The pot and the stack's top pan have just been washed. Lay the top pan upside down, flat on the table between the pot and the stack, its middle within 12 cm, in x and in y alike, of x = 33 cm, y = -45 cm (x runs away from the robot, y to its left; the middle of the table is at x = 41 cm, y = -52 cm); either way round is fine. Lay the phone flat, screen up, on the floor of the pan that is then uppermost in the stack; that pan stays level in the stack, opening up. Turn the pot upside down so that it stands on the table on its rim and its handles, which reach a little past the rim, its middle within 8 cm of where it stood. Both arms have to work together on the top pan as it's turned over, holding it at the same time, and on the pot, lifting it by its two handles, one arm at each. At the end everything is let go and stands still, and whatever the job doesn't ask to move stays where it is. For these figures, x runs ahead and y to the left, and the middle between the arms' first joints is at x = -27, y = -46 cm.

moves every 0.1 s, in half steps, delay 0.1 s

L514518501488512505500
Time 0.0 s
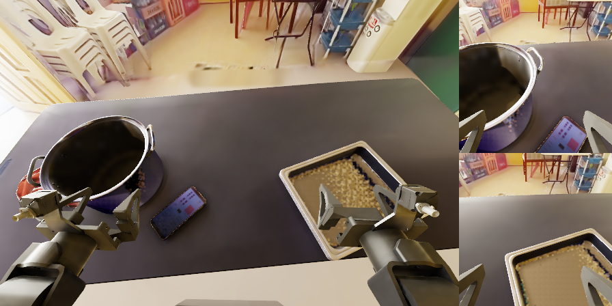C557 R555583286502534594600499499099e565596169 L440584284503534594600499497099e426597167

L531534502478524509500
L531538508478530511500
L533536511478530511500
L535542509475530511500
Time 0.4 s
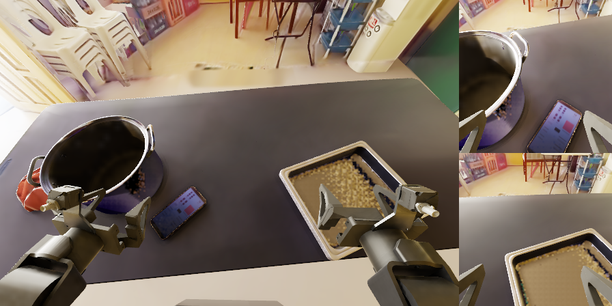C557 R555583286502534594600499499099e565596169 L444590283514547587598504482099e421595170

L538542509475530511500
L535542509475528511500
L535542509475528511500
L535542509474530513500
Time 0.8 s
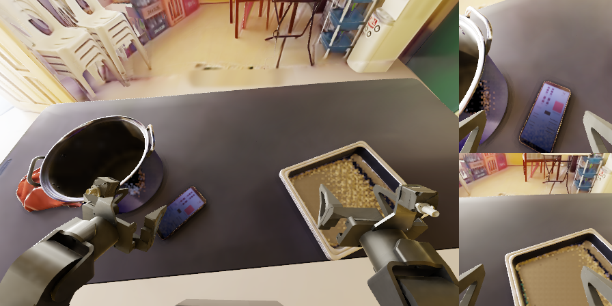C557 R555583286502534594600499499099e565596169 L451598284526563573592507462099e414593178

L534542508474530513500
L531542510475528511500
L532544506474530510500
L528554510474530513500
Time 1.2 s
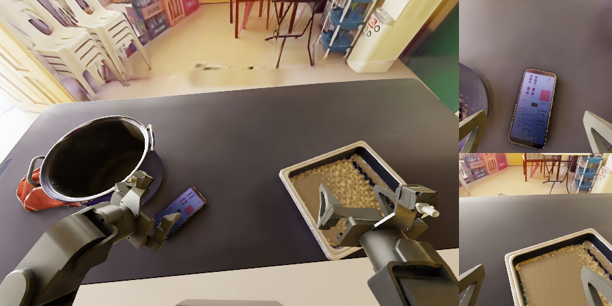C557 R555583286502534594600499499099e565596169 L459606284534577554582505442099e411590189

L520560514475526514500
L512544511483516507500
L499540511491506502500
L492538509
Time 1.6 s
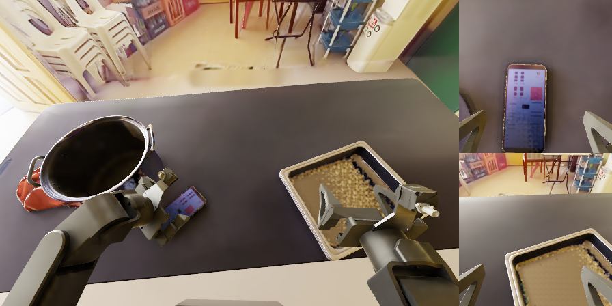C557 R555583286502534594600499499099e565596169 L462615286535585539572502431099e410587199

L487540512
L487530512
L489524512497502503500
L492518509
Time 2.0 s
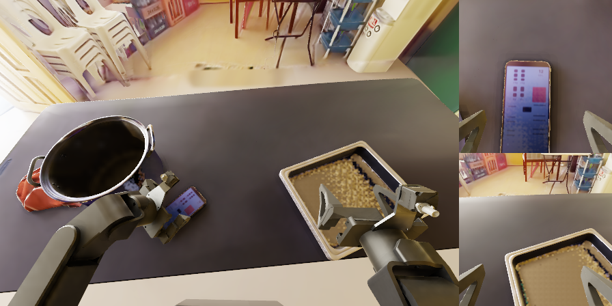C557 R555583286502534594600499499099e565596169 L461622287536586537572500430099e410586199

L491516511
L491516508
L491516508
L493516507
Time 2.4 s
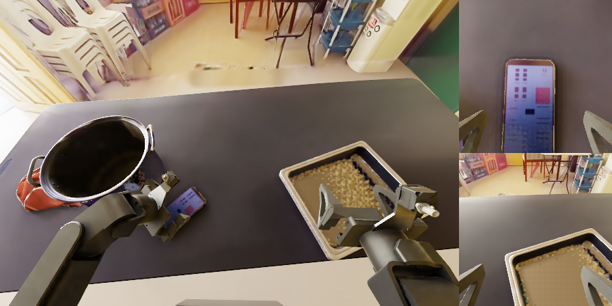C557 R555583286502534594600499499099e565596169 L460625288536586536571499430099e409586201

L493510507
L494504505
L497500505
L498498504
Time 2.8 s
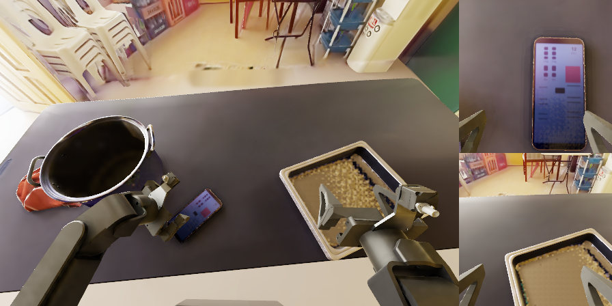C557 R555583286502534594600499499099e565596169 L459626289536586536571499430099e409585201

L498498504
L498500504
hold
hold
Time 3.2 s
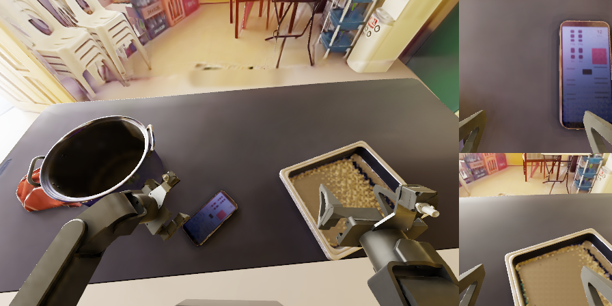C557 R555583286502534594600499499099e565596169 L459626289536586536571500430099e409585201

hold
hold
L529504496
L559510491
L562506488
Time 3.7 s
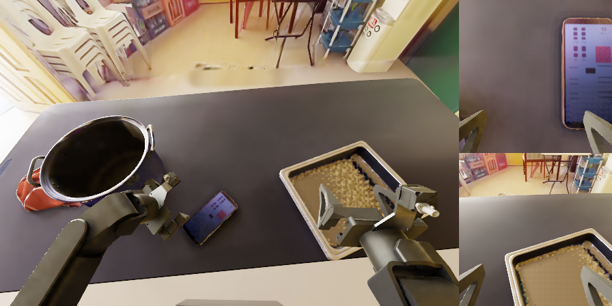C557 R555583286502534594600499499099e565596169 L460627290533587536572502430099e410585202

L576506483499504496500
L562510485
L566508484
L552506483498502494500
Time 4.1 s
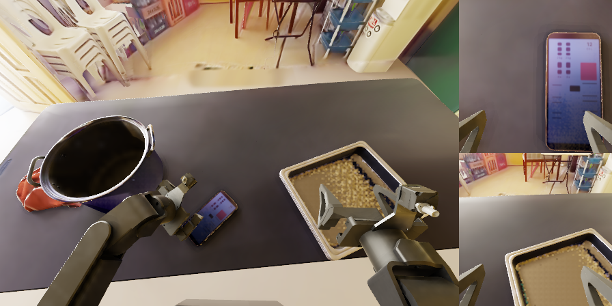C557 R555583286502534594600499499099e565596169 L470628289533587537571503430099e416587203

L541508483
L535510485
L542510481
L541510480
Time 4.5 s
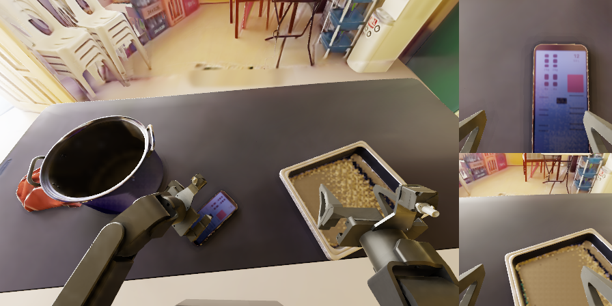C557 R555583286502534594600499499099e565596169 L475628289534586537571502430099e419588204

L531512481
L528514480
L531514481
L531516478
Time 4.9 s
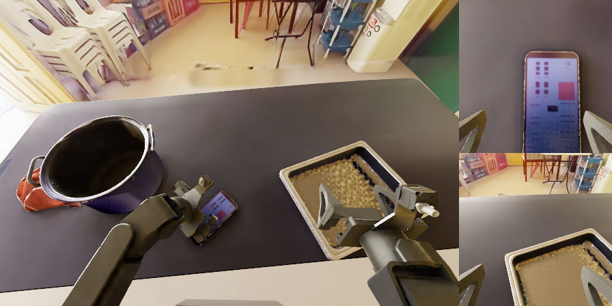C557 R555583286502534594600499499099e565596169 L479628289534586537571502430099e422589204

L527516479
L521516479
L515516481
L512514481
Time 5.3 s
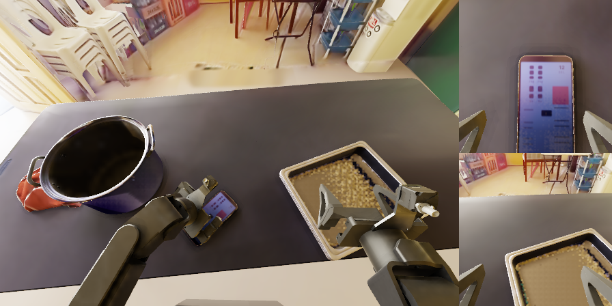C557 R555583286502534594600499499099e565596169 L481628289534586537571502430099e423589204

L512514481
L514514482
L514514482
L511510485
L505504493
hold
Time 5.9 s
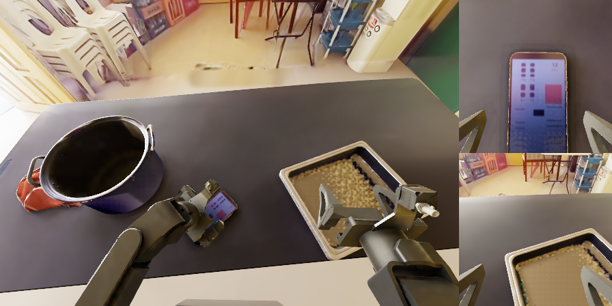C557 R555583286502534594600499499099e565596169 L482630286535587536571500429099e424590203

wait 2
L503504500
L503510500
L503518497
L502520496
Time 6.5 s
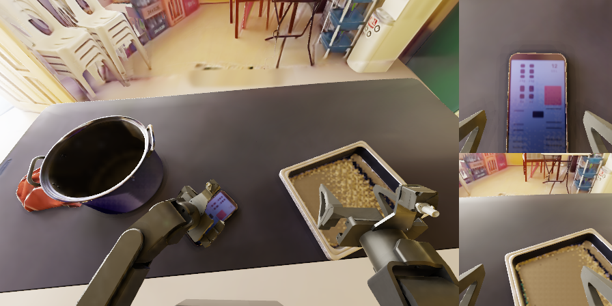C557 R555583286502534594600499499099e565596169 L483631287536586536571500429099e424590203

L502520496
L502520496
L502522496
L502522496
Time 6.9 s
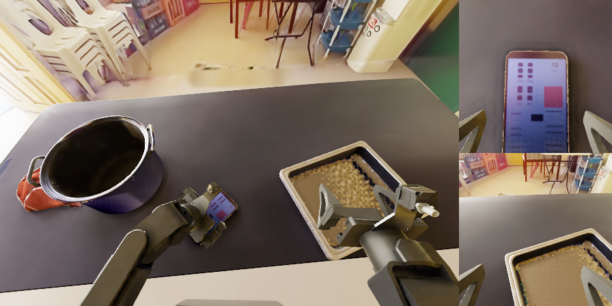C557 R555583286502534594600499499099e565596169 L483634286535586536571501429099e425590203

L502518496
L499518496
L500518497
L499522496
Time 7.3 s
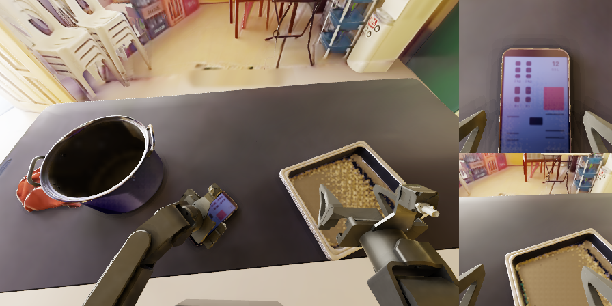C557 R555583286502534594600499499099e565596169 L484636286536586536571500430099e425590203

L500522497
L500518497
L499516499
L499514499
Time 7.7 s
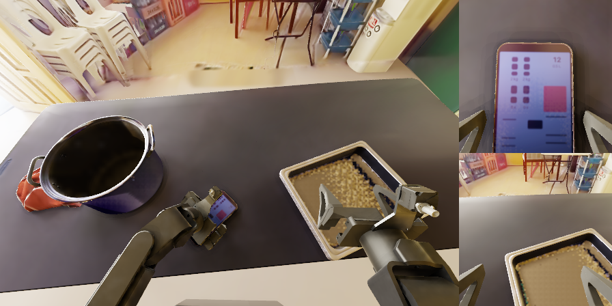C557 R555583286502534594600499499099e565596169 L484640286536586536571500430099e425590203

L499518499
L500500500500500500500
L500500500
L501498501
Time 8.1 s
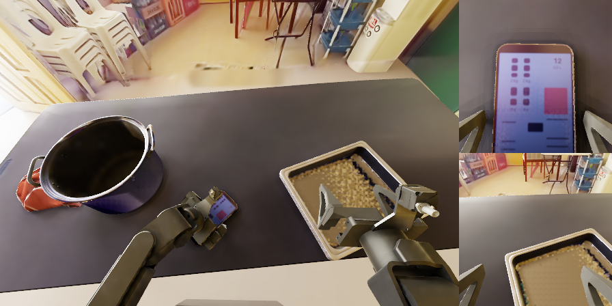C557 R555583286502534594600499499099e565596169 L484640286536586537571500429099e425590203

hold
L501498501501500499460
L501498501501500499460
L499498499500500500474
L499500499500500500482
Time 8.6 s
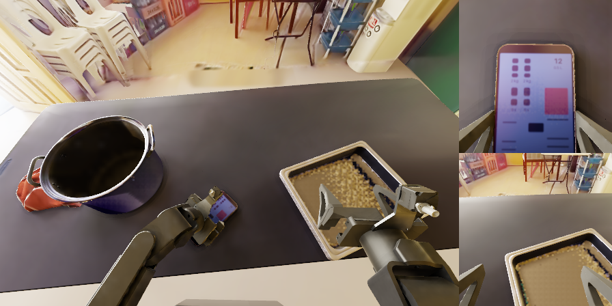C557 R555583286502534594600499499099e565596169 L484640286536586537571500430079e425590203

L500498500501500499482
L500498500500500500482
L499480499
L500460500
L501464504
L502470511506500495490
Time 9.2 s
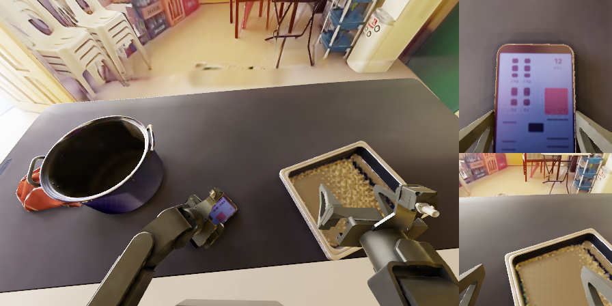C557 R555583286502534594600499499099e565596169 L484639285534587534570500429079e425590202

L498480513504498496490
L498480513
L498482513
L496482511
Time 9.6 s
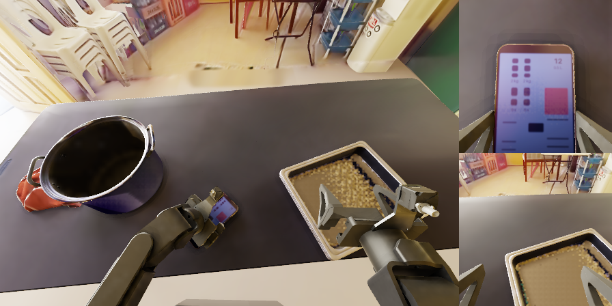C557 R555583286502534594600499499099e565596169 L484637285535587535570500429079e425591202

L498486510
L501490507
L500494506
L500496503
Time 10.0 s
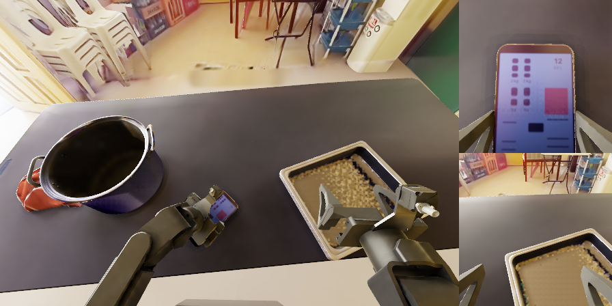C557 R555583286502534594600499499099e565596169 L484636285536586536571500429079e426591202

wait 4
L527500495500494500490
L557500489500488500490
L588496481500490500490
L600500471499490499490
L590504471499490501490
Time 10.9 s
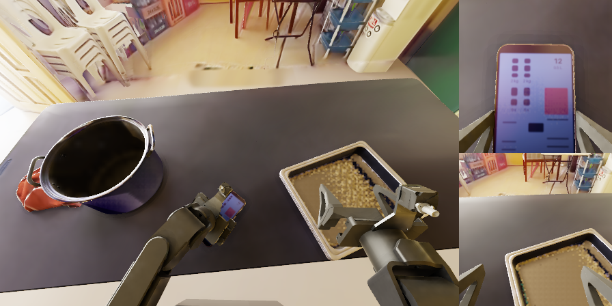C557 R555583286502534594600499499099e565596169 L493635286532586541578501437079e434592201

L585504473497490500490
L585504473497490500490
L580510472496490501490e548498503
L558516472496496501490e525496510
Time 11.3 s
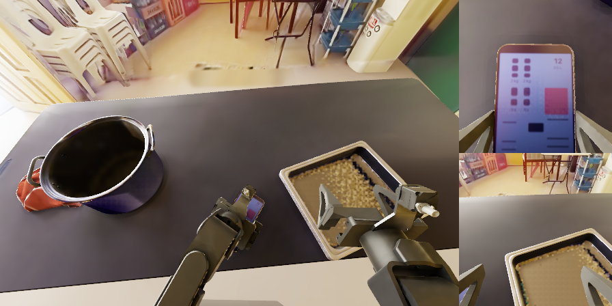C557 R555583286502534594600499499099e565596169 L507632284528585545584500447079e446594199

L544522477497500505490
L535520485498496504490
L543516486497498503490
L539512484497500503490e513492518
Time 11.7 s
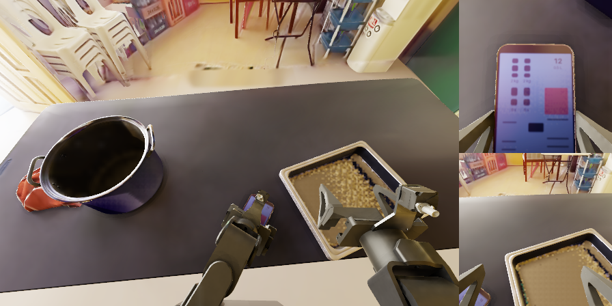C557 R555583286502534594600499499099e565596169 L514635281525586544587500450079e451594200

L522520489e499492523
L512522495501506504490
L492522509502500506490
L490520509
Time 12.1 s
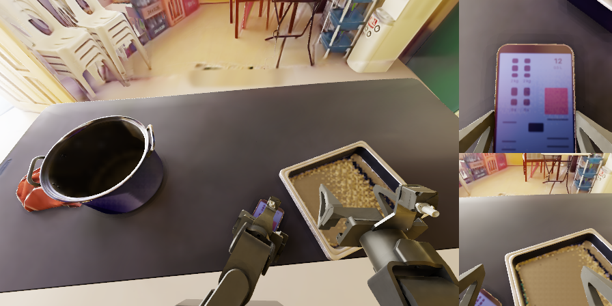C557 R555583286502534594600499499099e565596169 L520637278526586544587499450079e453593201

L495516507e485490529
L497514508e482488532
L494512511502506509490
L493512507501502507490
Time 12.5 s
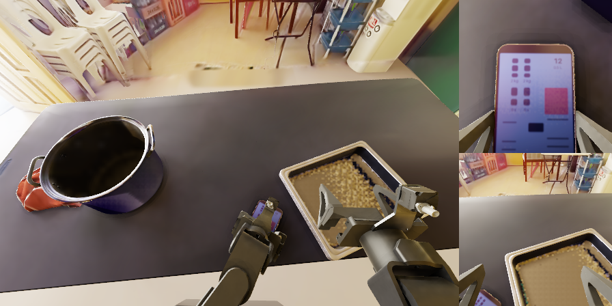C557 R555583286502534594600499499099e565596169 L519639278526586544587498451079e451592203

L497508503501502504516
L498506504501502504516
L497506503501502504514e493494514
L497506503
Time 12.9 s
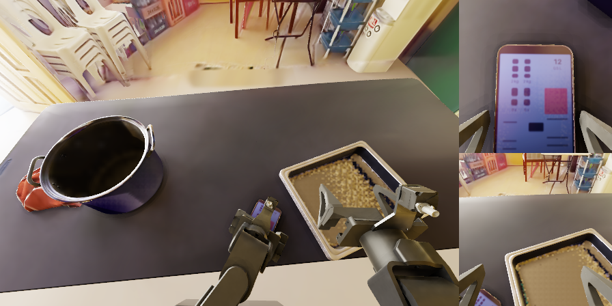C557 R555583286502534594600499499099e565596169 L519640278526586544588499452092e451592204

L494506505501504504500
L490508504
L492510499
L496506498
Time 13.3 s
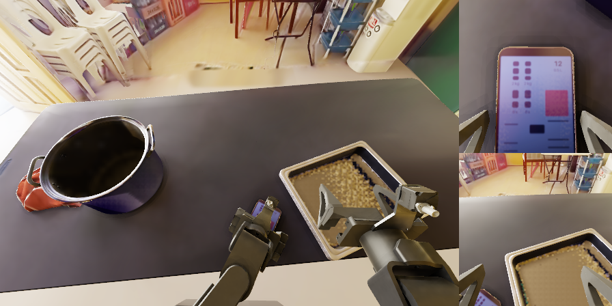C557 R555583286502534594600499499099e565596169 L519640279525586544587500451093e450591205

hold
hold
hold
hold
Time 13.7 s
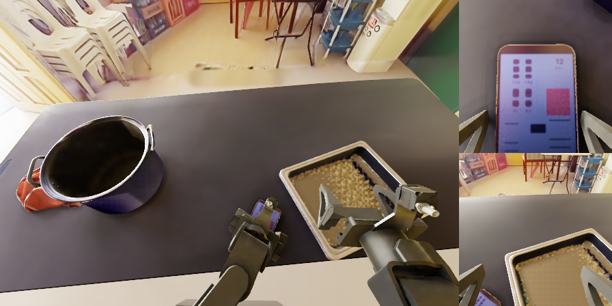C557 R555583286502534594600499499099e566596169 L519640279525586544587500450093e449591205

R478502506506490489495 L500476500
R460502512513480478495 L500452500
R451514511510478475491 L477440499508504501500
R460518509509480476494 L461438495516510500500
R465516509505482482500 L447454488515510502500e425502491
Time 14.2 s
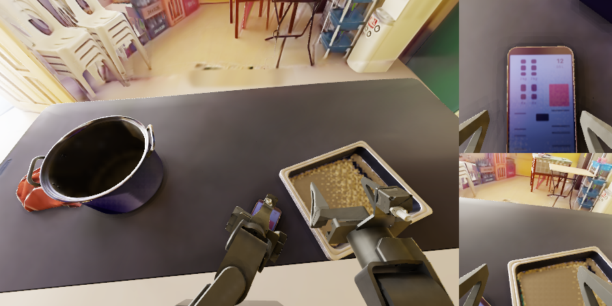C557 R549582288495524597599486508090e568596169 L516634279524586544586502449093e446591206

R468516509505484482494 L442470477514512504494e420502482
R468512509507484481494 L445480466515518505494
R464510511507484481500 L441482464517516504500
R467504514510484481493 L439484461515516505495
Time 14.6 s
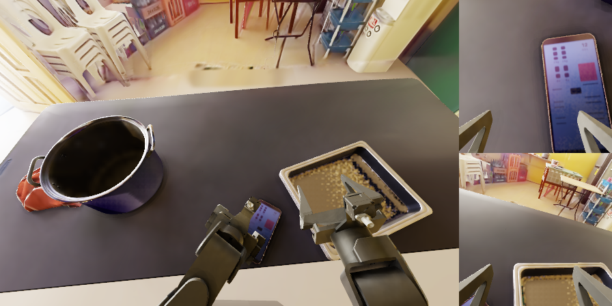C557 R542584289487520597595473518082e572595171 L502628278524582551581513443087e430591204

R465504515510482481493 L438480464515518505495
R467508514508482479500 L442474468517516504500
R467508514510484481494 L440476468518516505500
R465506512510484481494 L441478464517516507500
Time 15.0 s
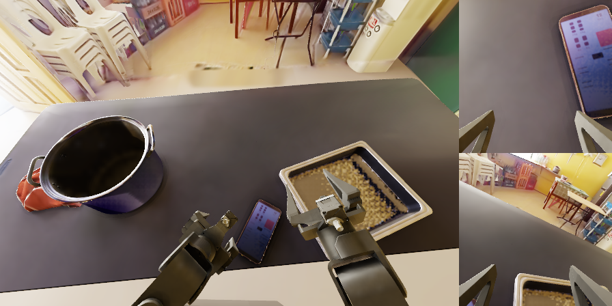C557 R535584291479515597588460526073e575594174 L489625274525578558573523436082e414588199

R465508512508482479500 L440480465514516507500
R467506514508482479494 L440478468515516505491
R468506515510484481494 L438476469517516507491
R465506512510484481500 L438480466515516508495
